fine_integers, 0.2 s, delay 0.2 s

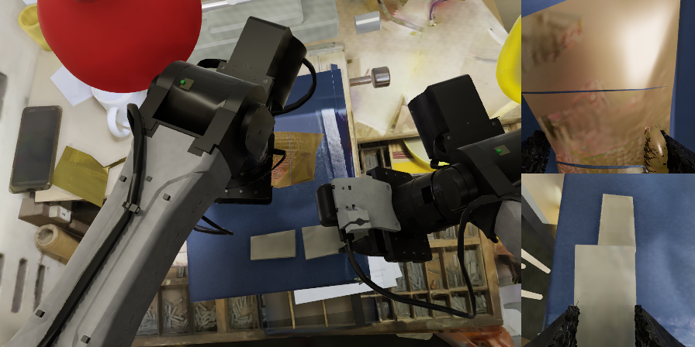R 291 -6 165, -11 68 -72, 99 16 0, 35. L 379 119 187, 24 14 -96, 97 -2 24, 67. Camera 168 10 710, 35 16 -92, 5 -99 -15
29112,-572,16538,-16129,-18883,-6423,3540,37892,11897,18733,21561,21479,4140,6650

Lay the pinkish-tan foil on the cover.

29114,-546,16560,-16119,-18888,-6414,3126,39391,11508,18139,21454,21698,4763,6280
